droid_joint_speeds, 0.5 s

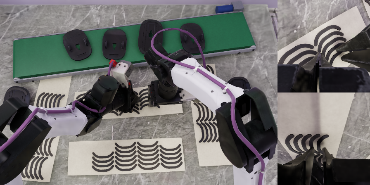R joints 32 120 88 -58 0 115, 329 -62 24, 0 0 -100, -99 -12 0, 17. L joints -38 110 47 30 6 -26, 343 -7 20, 59 -61 -53, -43 -80 43, 0. Camera 2 -5 863, 39 -1 -92, 3 -100 2

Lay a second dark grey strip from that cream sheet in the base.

[0.00, 0.01, 0.02, -0.02, 0.00, -0.01, 0.87, 0.00, 0.00, 0.00, 0.01, 0.01, 0.00, 1.00]
